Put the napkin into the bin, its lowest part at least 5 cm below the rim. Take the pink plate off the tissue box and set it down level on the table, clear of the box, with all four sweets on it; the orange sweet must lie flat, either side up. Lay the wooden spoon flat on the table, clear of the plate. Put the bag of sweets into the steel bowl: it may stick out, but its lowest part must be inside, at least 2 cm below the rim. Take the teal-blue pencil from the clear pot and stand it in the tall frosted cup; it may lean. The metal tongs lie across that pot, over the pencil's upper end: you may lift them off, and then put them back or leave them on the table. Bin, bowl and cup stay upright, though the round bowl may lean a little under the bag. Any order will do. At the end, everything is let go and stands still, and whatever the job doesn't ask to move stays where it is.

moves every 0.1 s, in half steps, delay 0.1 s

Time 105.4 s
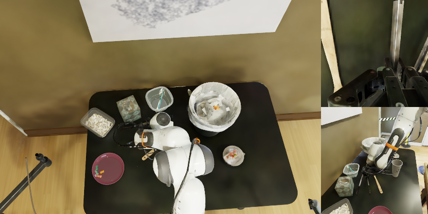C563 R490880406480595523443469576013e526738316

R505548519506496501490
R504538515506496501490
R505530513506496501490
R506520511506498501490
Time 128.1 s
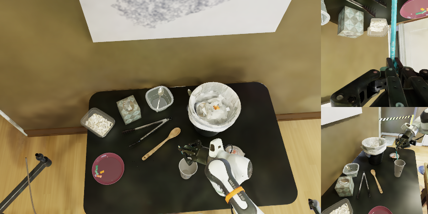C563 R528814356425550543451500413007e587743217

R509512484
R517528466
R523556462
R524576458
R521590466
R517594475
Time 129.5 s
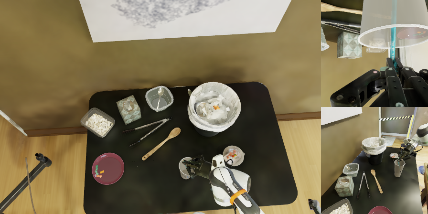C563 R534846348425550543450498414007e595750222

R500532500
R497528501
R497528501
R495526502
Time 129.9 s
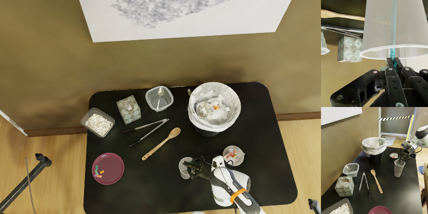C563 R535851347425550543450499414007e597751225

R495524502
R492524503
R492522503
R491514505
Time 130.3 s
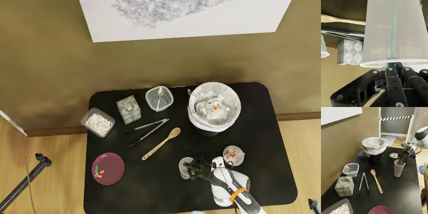C563 R536854347425551542450499413007e598752227

R489508504
R489504504
R489502504
R489502504
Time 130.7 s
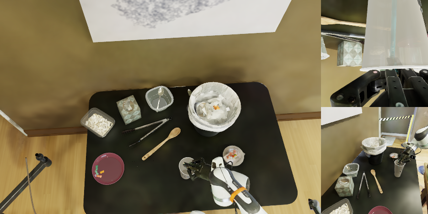C563 R536855347425551542450499413007e598752228

R489502504
R489500504504500502514
R492498503
R495498502
R498500499502500501493
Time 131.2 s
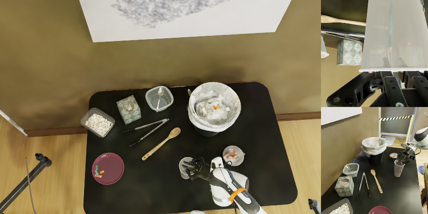C563 R535855348425550543450500413019e599754228

R499502497500500500490
R501500498500500500493
R501500498
hold
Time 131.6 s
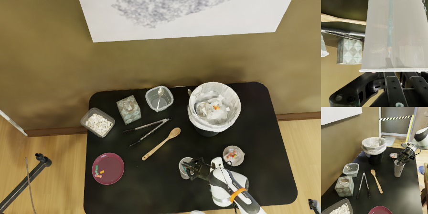C563 R535855348425550543450500413010e599754227

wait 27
R509478493
R519456486
R528424481498500499513
R533402475496500500513
R527388477493500501540
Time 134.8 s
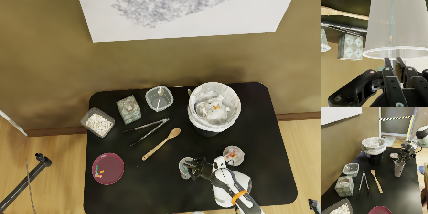C563 R537848347425549544451503413018e595752221

R519384480493502501540
R509394489495502502540
R504404495496502505540
R501434503498502506540
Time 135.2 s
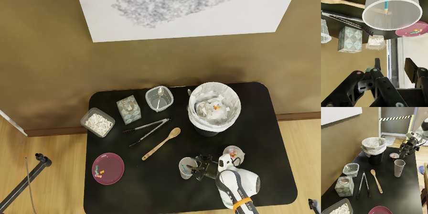C563 R540832344426552542452502413047e585746210

R501456507499504508536
R500470511501504509527
R500476511502504510517
R502476512502504510508
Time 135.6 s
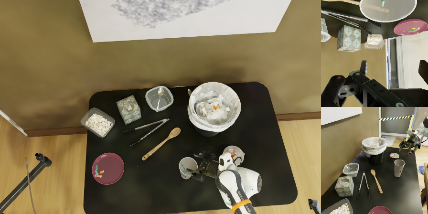C563 R540828343426553541452501412084e582744208

R503476512502504510500
R504478511503504508500
R505480509502502505500
R506486507
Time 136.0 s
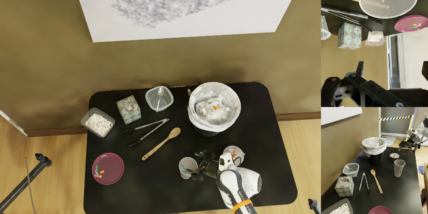C563 R540827344425551543451500413088e582745207

R507492505
R504498502
hold
hold
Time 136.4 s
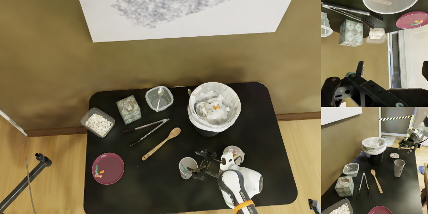C563 R540825344425550543450500413088e582746207

hold
hold
hold
hold
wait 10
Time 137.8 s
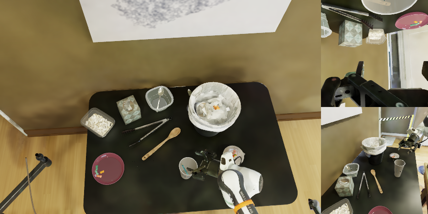C563 R540825344425550543450500413088e582746207

hold
hold
hold
hold
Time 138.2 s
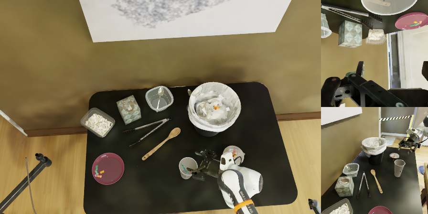C563 R540826344425550543451500413088e582746207

hold
hold
hold
hold
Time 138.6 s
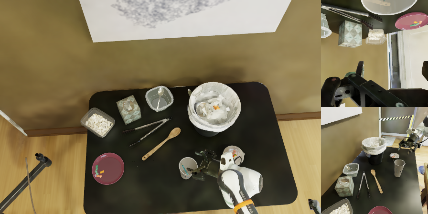C563 R540826344425550543451500413088e582746207

hold
hold
hold
hold
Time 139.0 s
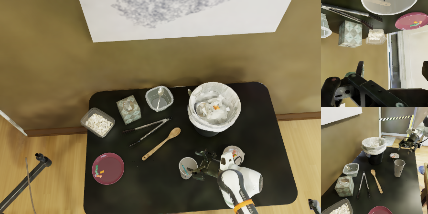C563 R540825344425550543450500413088e582746207

done
